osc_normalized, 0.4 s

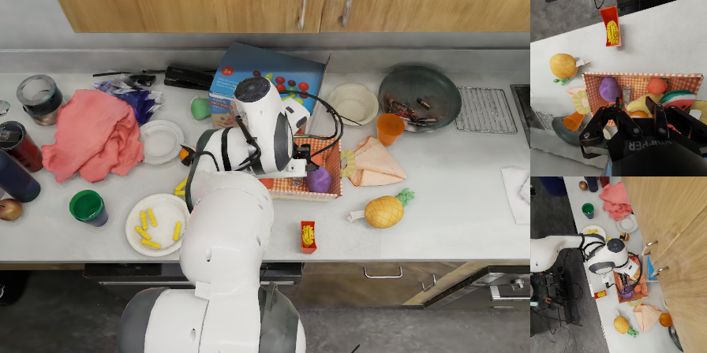R 671 -94 127, 5 -24 -97, 5 97 -24, 62. Camera 157 -56 1073, 46 2 -89, 4 -100 0

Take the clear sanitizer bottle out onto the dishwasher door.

[0.000, 0.000, 0.000, 0.000, 0.000, 0.000, -0.40]
